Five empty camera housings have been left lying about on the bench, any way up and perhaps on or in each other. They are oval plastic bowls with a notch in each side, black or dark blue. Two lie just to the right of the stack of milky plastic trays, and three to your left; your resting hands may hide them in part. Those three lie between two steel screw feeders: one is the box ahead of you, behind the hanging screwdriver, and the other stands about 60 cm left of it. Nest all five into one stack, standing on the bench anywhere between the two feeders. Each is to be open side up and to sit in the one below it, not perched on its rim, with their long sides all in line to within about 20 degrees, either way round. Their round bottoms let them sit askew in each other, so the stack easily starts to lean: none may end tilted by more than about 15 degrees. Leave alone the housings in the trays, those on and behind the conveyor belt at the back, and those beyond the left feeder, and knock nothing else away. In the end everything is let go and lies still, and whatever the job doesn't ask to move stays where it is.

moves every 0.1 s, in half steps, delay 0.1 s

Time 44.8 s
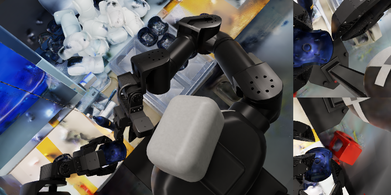C580 R480701245489579439410466472025e550676335 L470712237556581517528501404076e440644141

hold
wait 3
R509490521502502499540 L496506495500494500490
R516482543503504498540 L493514491502490499490
R534492582506510495540 L484520487503480498490
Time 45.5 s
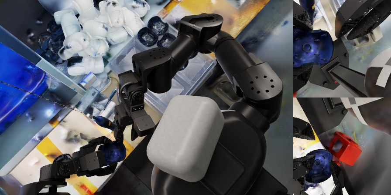C580 R482699249489579440410467473053e556674338 L469714236555581519531501405076e443646138

R555506609509514493540 L478524485504472499490
R566514623513516490528 L474526483504466499490
R566516623511518489517 L474528483505464496490
R566518623511520489506e620468510 L472528484505462496490
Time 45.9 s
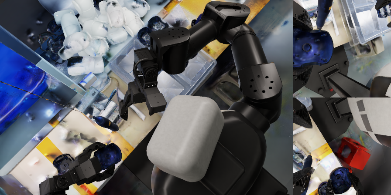C580 R495701272489584447405475480091e575668343 L463719233550580533551504414076e453651130

R568520625513520487500 L472526484505460496490
R569524624513520487500 L475524484505462496490
R566526626514522486500 L476524483503462498490
R569530626514522486500 L476524483504462499490
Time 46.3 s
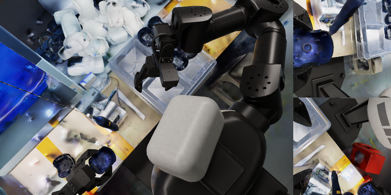C580 R508706297490590458401485492092e597659343 L457724230540579547573505431076e467655122

R568532625514522486500 L478524485506462498490
R568536625516524485500 L476524483505462496490
R568538625516524485500 L476524483503462498490
R569542624514522486500 L476522486503462498490
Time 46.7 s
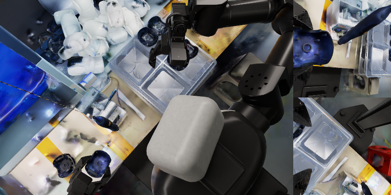C580 R520711319493594468400494503092e610650340 L452729227528577558587506451076e479658119

R571544622516524485500 L479522486505462496490e566524494
R571548620515524483500 L479522486506462498490e569524497
R570550615513522484500 L476522489506462498490
R573554616514522486500 L476522486506462498490
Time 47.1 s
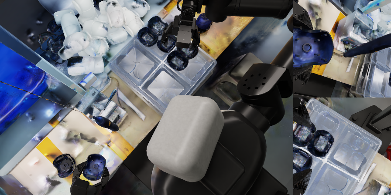C580 R534719344498598479402502519092e617644337 L447734224512575565597506476076e491661117

R576556613514522486500 L476522486506462498490
R578558609513522484500 L476522486505462496490
R578562609513522484500 L474522487505462496490
R576564606513520487500 L473522488506464498490
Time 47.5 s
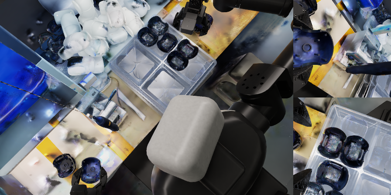C580 R548730368506599490406509534092e618644336 L442739220494573568600505504076e502665118

R576566603513520487500 L473524488506464498490
R580568602512520486500 L472526484506462498490
R578570599510518487500 L469528483506462498490
R578570599510516490500e468564508 L471528482504464499490
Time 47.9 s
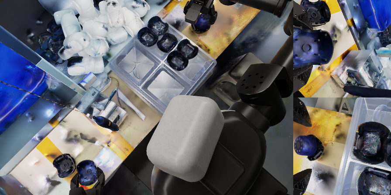C580 R565744392515599499414513549092e614651338 L435745216474570566594503533076e512671122

R574570597510516490500e458572508 L472524484504468499490
R556570558505514493500 L480520490503478498490
R531564527503508498500 L485518494503484498490
R513536510 L492508499503492500490e511514511
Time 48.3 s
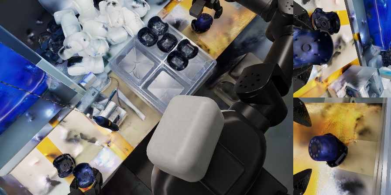C580 R576757406519598503418514556092e608660339 L430749213464570562587502549076e517676125

R506514501
hold
hold
hold
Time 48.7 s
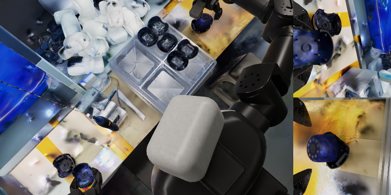C580 R577759406519598502419515556092e606662339 L430750213463569562587501550076e517678127

R503510500 L475500507
R503518500 L453500511
R503530498502498499500 L416500520
R504536499 L393502523
R508536497500498500500 L392500524
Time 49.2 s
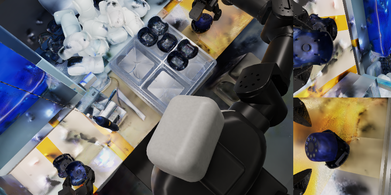C580 R577762406519598504418514556092e606664339 L419751216464569562587501550076e508684128

R509530498 L406502523503500500490
R509524498 L440514517
R506524498 L462526507
R504520499 L487534503
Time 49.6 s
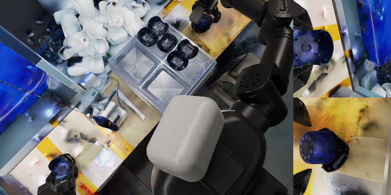C580 R578768406519598504418514555092e604666339 L403753220463568563587500550076e493690132

R504516499 L496534501
R503512500 L501528502
R503512500 L501522502
R502508499 L500512500
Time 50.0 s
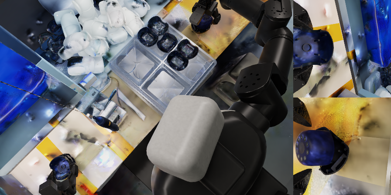C580 R579771406519598504418514555092e603668339 L402759220464569563587500550076e492691134

L499506498
hold
L500504497
L500504497
L500504497
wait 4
R500498500503500500472 L502502499499500498517
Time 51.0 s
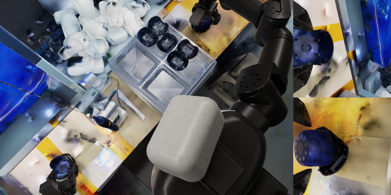C580 R579771406519598504418514555092e602668339 L402759220463568563587500550076e492692134

R498496501503500500472 L502502499499500498517
R500494500500500500477 L509484485500500500515
R498492501500500500489 L514462476501500502507
R498494501500500500489 L518454468
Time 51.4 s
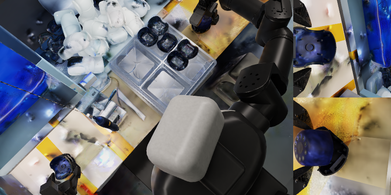C580 R579771406519598505418514555076e603668338 L403758218464569563587500550091e493690133

R497494502500500500489 L520454467
R497496502 L510470480
R497498502 L502488493
L500494503
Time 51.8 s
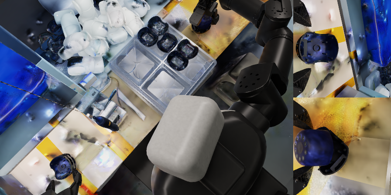C580 R579771406520598504418514555076e603667338 L406752212463569562586500550092e498687129

L501494504
L501494504
L501494504
L500496503
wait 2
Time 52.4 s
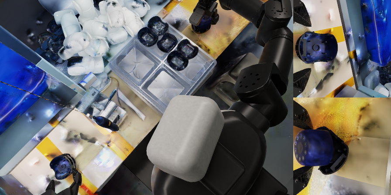C580 R579771406519598504418514555076e603667338 L406752213464569563587500550092e498687129

hold
R500474500 L500488500500502500460
R500448500498502501490 L500478500501502502460
R486422476490506510490 L516474508504508505460
R468410446482510516490 L538476516507512505463
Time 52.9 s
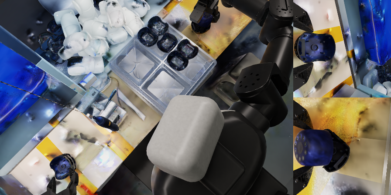C580 R577764405518598502418513556076e606664338 L407749213464568564587500548064e499686129

R455408426478512517490 L556478522509518505478
R447414417475512517490 L564476526511520507487
R445418411474512515490 L569478527512522509495
R445420411474516515490 L573480529515526509500
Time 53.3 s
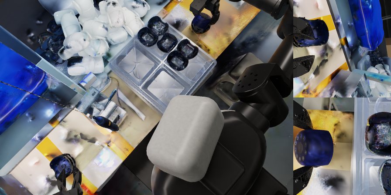C580 R566743387503598482423514563076e615651337 L419742220471560575594503534035e506681126

R443420408473518514490 L574484526513526507500
R444420409473518511490 L571486523513524507500
R440424407472516509490 L568484525515526509500e531496504
R439424406471518508490 L567486524513526507500e525500506
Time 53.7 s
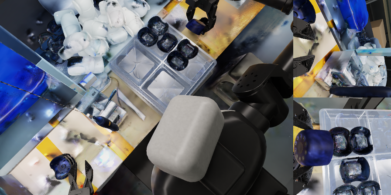C580 R555729370491593465431520569076e619643336 L432738225481550584598506518035e512678125

R436428403468518505490 L563484525513524507500
R435432401468518505490 L563484525515526509500
R428438399467516503490 L563484525515526509500
R430444398467514500490 L563486525515524509500
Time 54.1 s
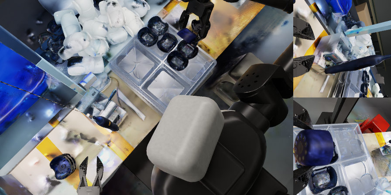C580 R540713348481581444442537572076e618642336 L446733231497539592599513498035e515678126

R425454391464512500490 L562484527515526509500
R423462390465512497490 L562484527515526509500
R422474388463510496490e451586516 L562480527515526509500
R422480388462506497490e440596511 L562480527515526509500
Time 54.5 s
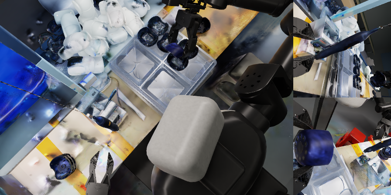C580 R527706328477566429450555567076e613650338 L457729236510530595596520483035e514679126

R423494385459504497490 L563480529515528509500
R423502385461502495490 L566480529515528509500
R424512384461500495490 L568480531515526509500e494524515
R427520387459500494490 L570478531515526509500e495526517
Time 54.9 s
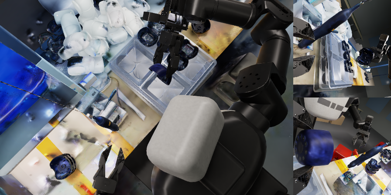C580 R511705305477545414454573551076e599669339 L470724242527521594590530467035e511682128

R431532389459498494490 L569476532515524509500
R432538388459496497490 L569476532515524509500
R435542391461494495490 L562478530513520507500
R436542390462494497490 L553482529509516505500
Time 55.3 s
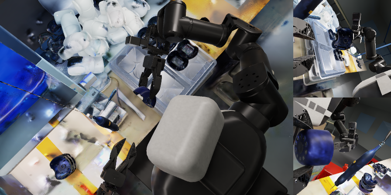C580 R495712280480517404455586525076e582688331 L485719248543514589580540456035e509687131

R454528412475496497490 L537492527505510503500
R472514433485496497490 L521498527504506502500
R487504467492498499490 L508500517
R497504487 L502500506
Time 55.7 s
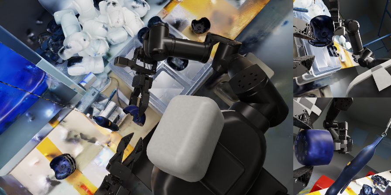C580 R488715267482505402456589513076e573696324 L490718253547512587577543453035e509690133

hold
hold
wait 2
L500502513497508500500
L499502524494516502500
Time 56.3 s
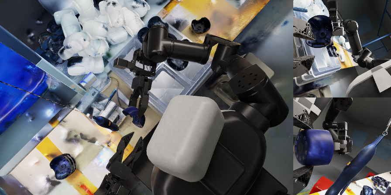C580 R487716267482504402456589512076e572697323 L490719254549513586577542451035e505691134

L504502535492524503500
L514502540491528505500
L518500536495518504500
L519498528501506502500
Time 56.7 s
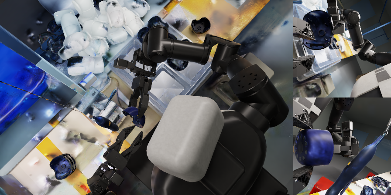C580 R487716266482504402456589512076e572697323 L491720260560519578568540438035e496696138

L519502521
L514502517
L507500509
L502498503
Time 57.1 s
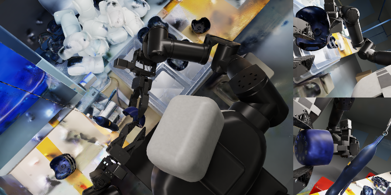C580 R487716266482504402456589512076e572697323 L495720264561518577567540438035e495698140

hold
hold
L500500500500500500466
L500500500500500500466
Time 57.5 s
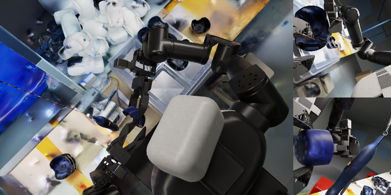C580 R487716266482504402456589512076e573697323 L495720264561518577567540438026e495698140

L500500500500500500475
L500500500500500500485
L500500500500500500485
L500500500500500500485
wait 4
R500500500501500502517
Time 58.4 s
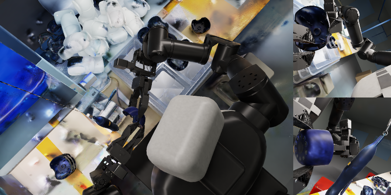C580 R487716266482504402456589512076e573697323 L495720264561518577567540438016e495698140

R500500500500500500517
R502500499502500499514
R500500500502500499507
hold
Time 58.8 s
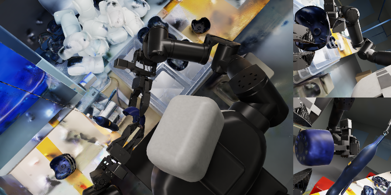C580 R488716266483504402456589512092e573697323 L495720264561518577567540438016e495698140

hold
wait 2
R505498529
R510496558
R512502577
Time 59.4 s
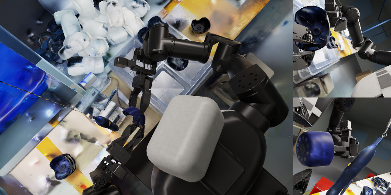C580 R488715270483504402456589511092e573696325 L495720264561518577567540438016e495698140

R512502574
R508502542
R503502513
hold
